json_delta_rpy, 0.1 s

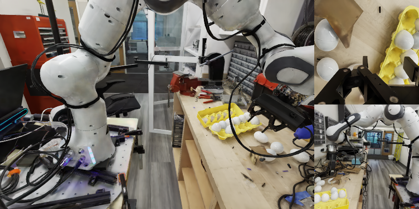R 659 41 119, -9 37 -92, -60 72 35, 60. Camera 220 -484 467, 3 90 -44, 100 -3 2

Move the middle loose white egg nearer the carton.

{"arm": {"position": {"x": 4.8, "y": -5.0, "z": -0.3}, "rotation": {"roll": -2.2, "pitch": 1.4, "yaw": -3.2}}}
